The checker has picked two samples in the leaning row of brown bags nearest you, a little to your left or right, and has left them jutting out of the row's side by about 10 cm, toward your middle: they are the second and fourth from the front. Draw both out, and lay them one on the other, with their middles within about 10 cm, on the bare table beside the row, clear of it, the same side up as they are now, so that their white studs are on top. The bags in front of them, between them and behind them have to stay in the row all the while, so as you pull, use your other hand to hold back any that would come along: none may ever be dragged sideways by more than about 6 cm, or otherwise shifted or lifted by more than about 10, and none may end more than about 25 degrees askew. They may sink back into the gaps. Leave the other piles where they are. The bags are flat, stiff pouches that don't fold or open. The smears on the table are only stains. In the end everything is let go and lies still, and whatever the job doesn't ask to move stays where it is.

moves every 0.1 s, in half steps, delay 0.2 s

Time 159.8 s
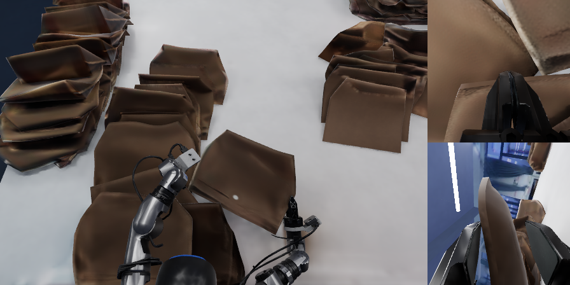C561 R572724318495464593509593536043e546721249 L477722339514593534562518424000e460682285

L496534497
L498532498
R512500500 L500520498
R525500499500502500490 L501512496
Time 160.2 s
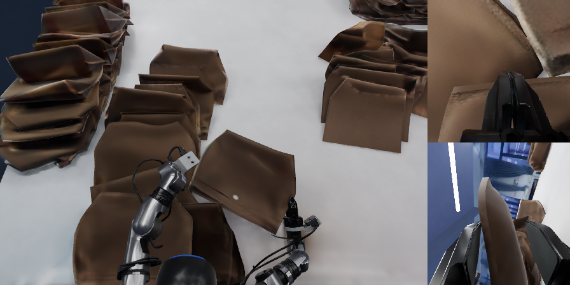C561 R572724318495464593509593536043e546721249 L475728339513593533562519424000e459685285

R533500496500504500490 L499504496
R525502497 L499504496
R523502494500504500490 L501504496
R528500493500508500490 L503504496
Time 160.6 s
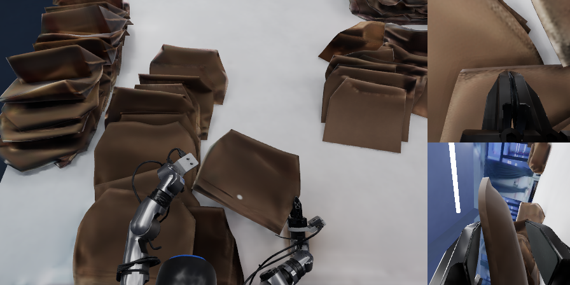C561 R576724317496464593509593536043e549719250 L474729339513593534562519424000e457686285

R534498490500510500490 L503504494
R534498490500510500490 L503504496
R526496493500508500490 L503504496
R522496492500508500490 L502502498
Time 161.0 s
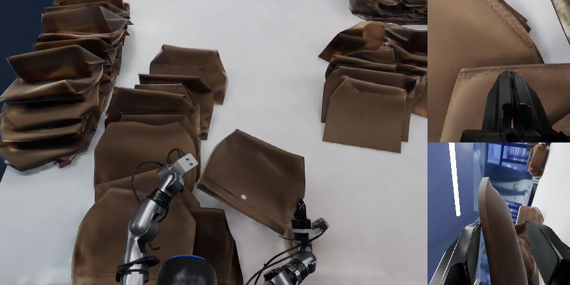C561 R580724316499464593510593536043e552717250 L474730339513593534562519424000e456686285

R520494492500508498490
R523496488498508500490
R523496488498508500490
R523494488500508500490
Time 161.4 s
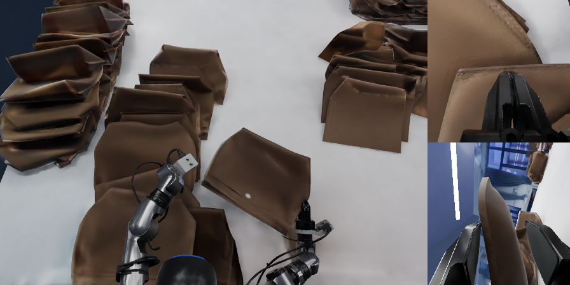C561 R583723315502464593511593536043e553717249 L474730339514593533562518424000e456687285

R520496490500508500490
R520496490500508498490
R516496491498506498490
R514496490498508498490
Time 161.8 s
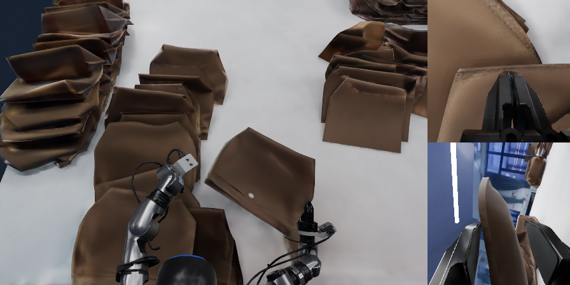C561 R585722314505464593512593535043e553717249 L475730339514593533562518424000e456687285

R514496488500508498490
R512498490500508500490
R512498490498506500490
R512496490498506500490
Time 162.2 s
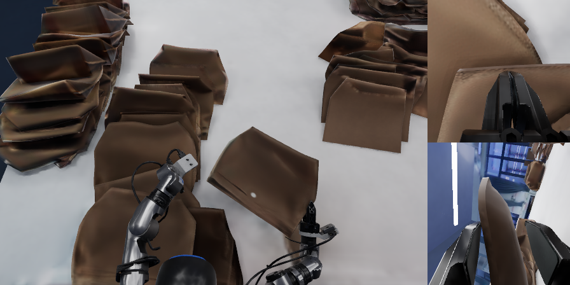C561 R587722312508464593513593535043e552718248 L475730339514593533562518424000e456687285

R512498490500506500490
R510498490500506500490
R510498490500506500490
R510498490498508500490
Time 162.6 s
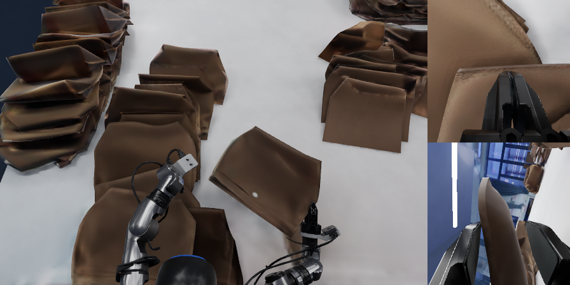C561 R588721311510464593514593535043e552718247 L475730339514593533562518424000e456687285

R512498490498508500490
R512498490498506500490
R512498490500506498490
R510500490500506500490
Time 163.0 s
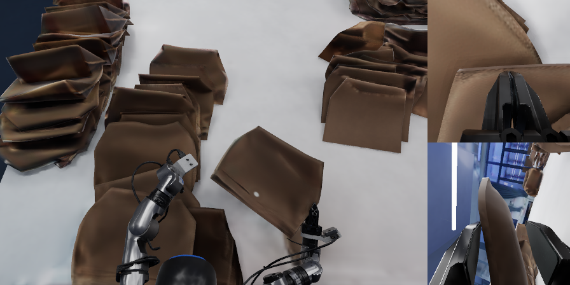C561 R589720310513464592515593534043e550719247 L475730339514593533562518424000e456687285

R510498492500506498490
R507500493
R507502495
R505502495
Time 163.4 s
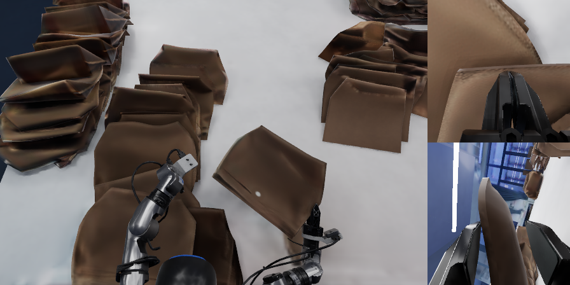C561 R590720310514463592516593535043e550720246 L475730339514593533562518424000e456687285

R505504495
R505502495
R505502497
hold
hold
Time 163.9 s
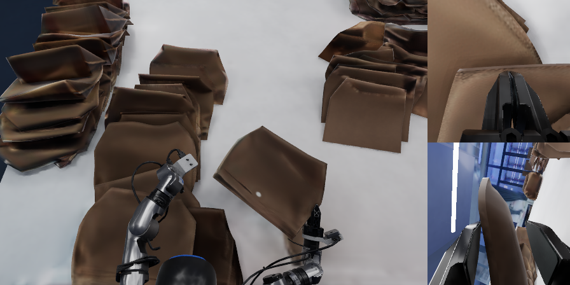C561 R590720309515464592517593534043e550720246 L475730339514593533562518424000e456687285

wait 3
R505502497495504503490 L504494491500506502500
R509506496493506507490 L506488481497510506500
R510504492493510507490 L510482471497514507500
R510506492493510507490 L512482470495516507500
R510506492493510507490 L513476472497516506500
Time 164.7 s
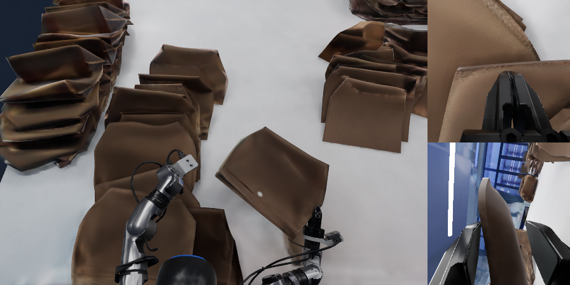C561 R592721308519467592516594530043e549720246 L475729337514594532559518422000e454686285

R509502496495506505490 L512484482497512504500
R507504495495506505490 L510486480497512506500
R507508495493506507490 L511486476495512505500
R507508495493508507490 L511482472495514505500
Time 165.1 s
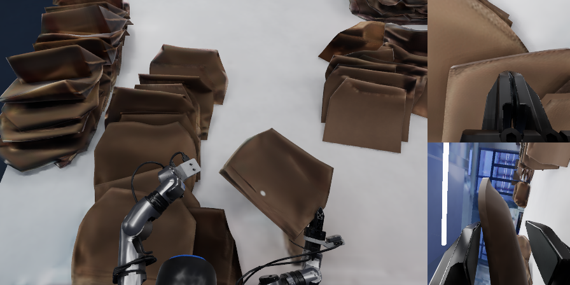C561 R594722307525472593514596525043e547722246 L476726333514595529552518416000e452685284

R509508496493508507490 L512482470495514505500
R507508495493508507490 L512482470497514507500
R505504497495506505490 L510486478497510506500
R505506497495506505490 L510490478497510504500
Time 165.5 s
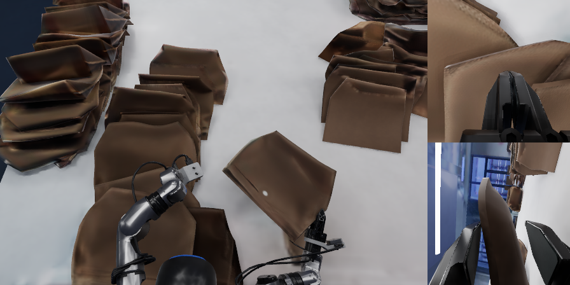C561 R596724305531478593511598519043e545722246 L478723328513596525544517412000e451682284

R504508499495506505490 L511492476495510503500
R507512497495506507490 L514490470495514505500
R507514497495508507490 L514488468497514506500
R507514497493508507490 L514490468497514506500
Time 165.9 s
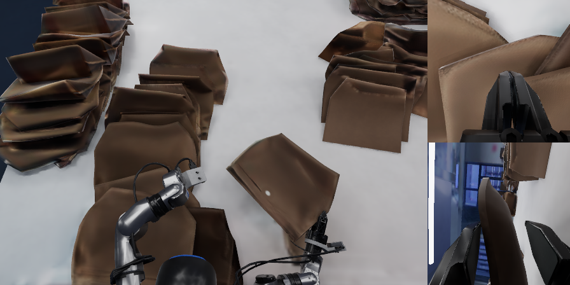C561 R598726304536483592508599515042e544723246 L480722324512597522538516409000e450680284

R504510499495506505490 L511490474497510504500
R507512497495506505490 L513494474495510503500
R507518497495506505490 L513496472495510505500
R507522497493508507490 L514496470495512505500
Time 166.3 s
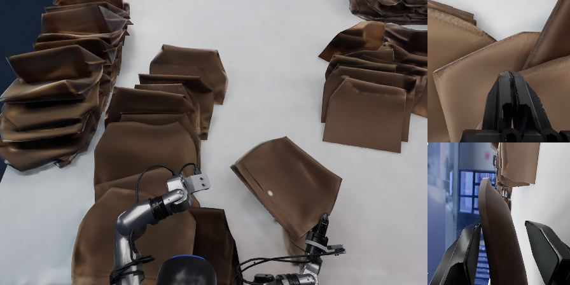C561 R599729302542489590505599510042e542723246 L482720319510598519530515406000e450679284

R504526499493508507490 L514496468497512506500
R504530499490506508490 L515496466497512504500
R507524497491506506490 L514496470497512504500
R506528499491506506490 L516498470495512503500
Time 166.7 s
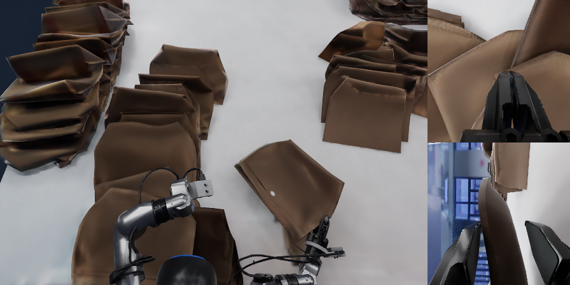C561 R601732300547494588502600506042e542724246 L484720314508598516523514404000e451677284

R507530497493506507490 L516500470495512505500
R504536499491506506490 L517502466495512505500
R506534499493506507490 L515502466497512506500
R509532496491508504490 L514502468495512503500
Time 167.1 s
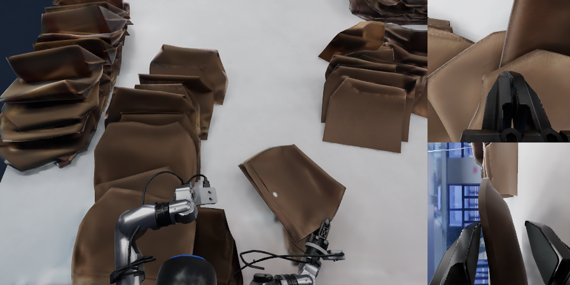C561 R603737299551500586497600501042e542724246 L487720309506599513515512402000e452676284

R507532497491506506490 L514502470497512504500
R504524501493504503490 L514504470495512503500
R502522500493502503490 L514506468495512505500
R500518502494500501490 L512506468495512505500
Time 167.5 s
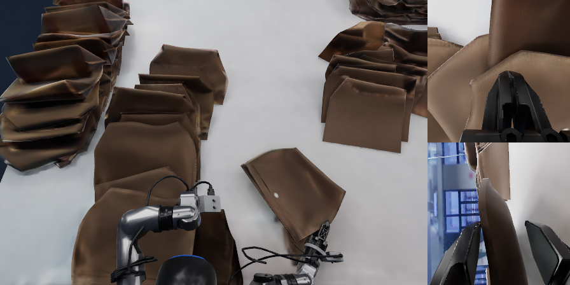C561 R604741298555503584494600500043e542723246 L489721303504599510507510401000e454676284

R500516502494500499490 L511508465495512505500
R498518502492498499490 L511510465495514505500
R498516502492498500490 L510510469495512505500
R498516502492498500534 L509510473495512505500
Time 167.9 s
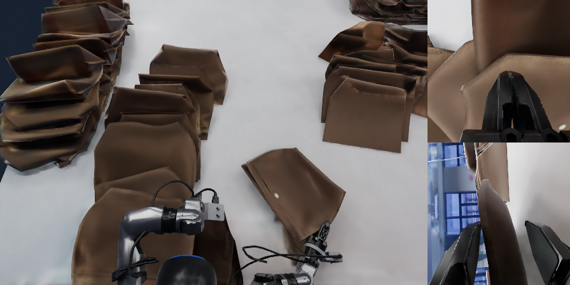C561 R605742298556503583493600501043e542723246 L491722298502600508499508400000e456674284

R496514501492498500534 L508512471493512505500
R496510501494498499527 L508514469495514505500
R495504503496498499508 L506514469495514505500
R495506503 L506514467493514505500
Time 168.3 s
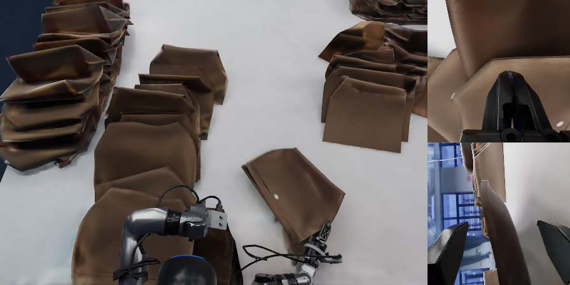C561 R605744298556505583493600498071e543723246 L492724293499600505491505401000e458674284

R498504491 L505514472495512505500
R500504480 L505514474495510505500
R502500470 L503514476495510505500
R504496466 L502512478495510505500
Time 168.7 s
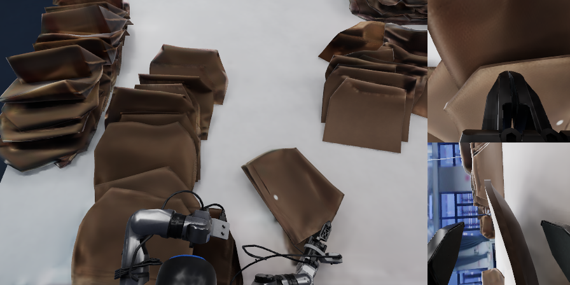C561 R605745297556507583494600496075e543723246 L493726288496600503482502402000e460674284

R507496465 L502512478495510503500e511492498
R507496465 L502514478495510503500e511490498
R507496465 L503514474493510505500
R502484470502494498500 L501512482495506503500
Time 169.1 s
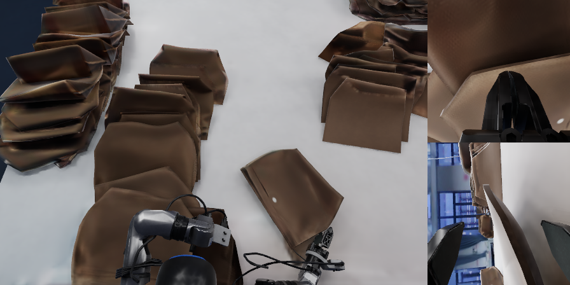C561 R606745291555507583494600495075e543724242 L494728285493600502476500403000e462674284

R499476475502488498500 L502506490
R496466481502486498500 Le501482496
R494466480504486501500 Le501476494
R494466480504486501500 L501502496
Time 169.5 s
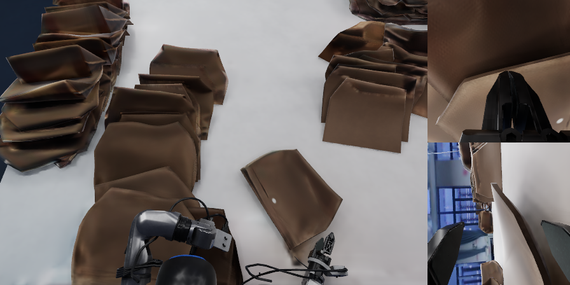C561 R605743287551507586494600495075e544724239 L494730283491600501472499404000e463673284

R497470481502488500500 L501504496
R494472487502490498507
R492474490502492498507 Le503474493
R492476490502494498500 Le504468491
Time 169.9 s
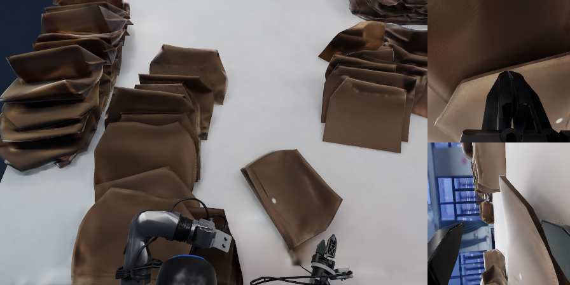C561 R604738285543507590494600495077e546724236 L494730282491600500472498404000e464670283

R494476491502494500500
R494478491502496500500 L498504500
R494480491502496500500
R495480493502496498500
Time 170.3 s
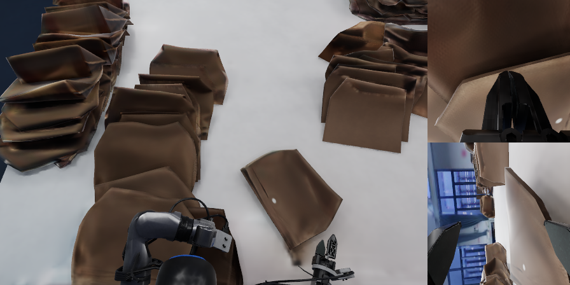C561 R602735284538507592494600495081e546723236 L494730282492600500472497404000e464667282

R495484495 Le503478493
R497484495502498498500 Le504478491
R499482494502498498500
R497484495
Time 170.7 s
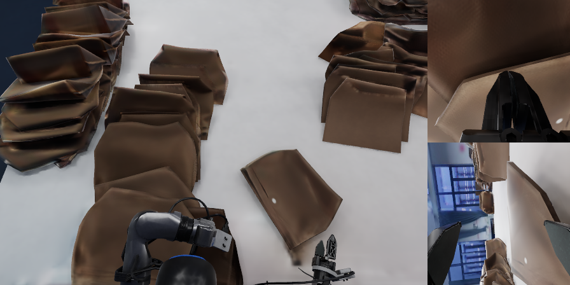C561 R600733284535508593494600494081e546723236 L494730283492600501472498404000e464666282

R499484496502498498500e501500484
R499484496e499500482
R496490497504498501500
R496488499
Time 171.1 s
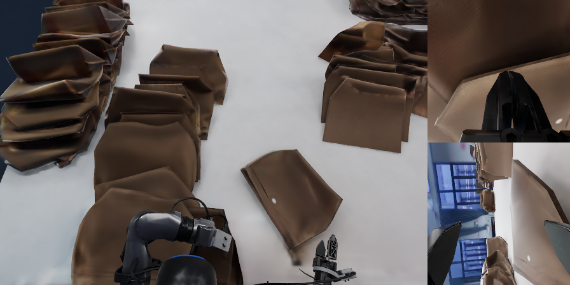C561 R600731283534507594495600494081e546723236 L494730283492600500472497404000e465665281

R497490495502498500500
R497490493
R497490493502498500500
R500488492502498498500 Le503490494
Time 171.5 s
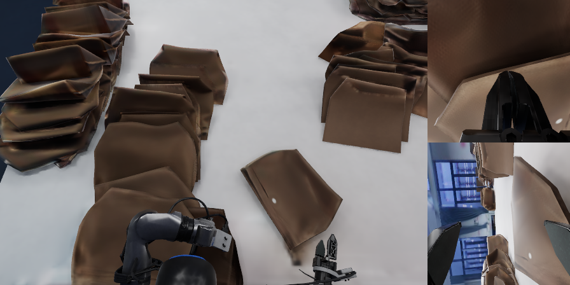C561 R599730284532507594494600494081e546724234 L494730283492600500472498404000e465665281

R499488494 Le503488494
R501488494
R501492492e500500488
R503492494e500500488
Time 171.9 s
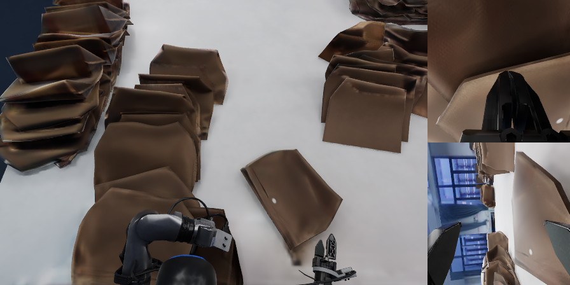C561 R598729284530507595495600494081e546723234 L494729283492600501472498404000e465663280

R503496496
R503496496
R503496494
R501498496
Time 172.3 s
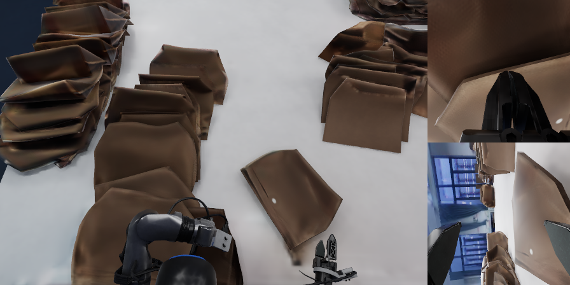C561 R598728283530507595495600494081e546723233 L494730283492600500472498404000e465663280

R501500496
hold
hold
hold
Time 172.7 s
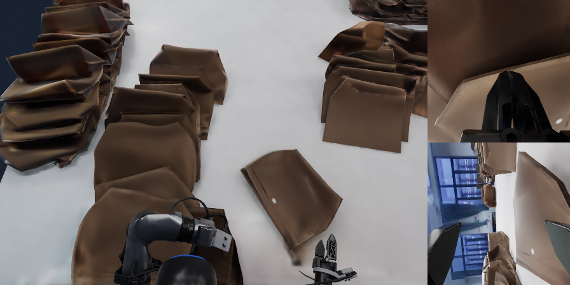C561 R597728283530506595495600495081e546724233 L494730283492600500472498404000e465663280

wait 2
R489498504500490500500
R478496510500482498500
R467494514501474496500
R469494514501476496500
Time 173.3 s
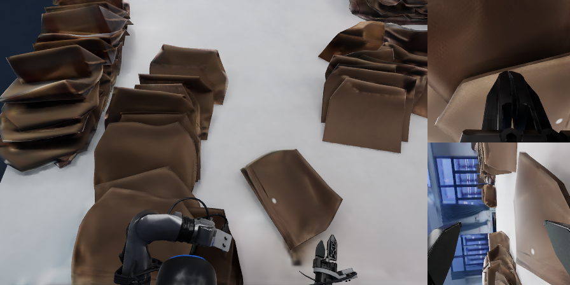C561 R597728283529506596495600495081e546723232 L494730283492600500472498404000e465663280

R467496514499474496500
R467500514499474496500
R464500516499474496500
R469500514498476498500
